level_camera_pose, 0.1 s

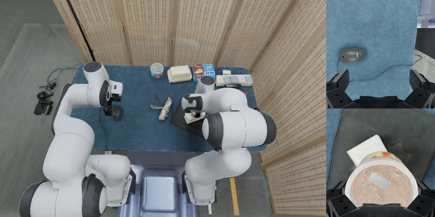R 231 1101 567, 0 100 0, -13 0 -99, 81. L -268 913 488, 0 100 -2, 1 -2 -100, 85. Camera 1210, 1 88 47, 100 -1 0
R558775392500600500487500401081 L433728372500600498501498400085

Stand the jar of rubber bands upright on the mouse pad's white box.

R558774392500600500487500401085
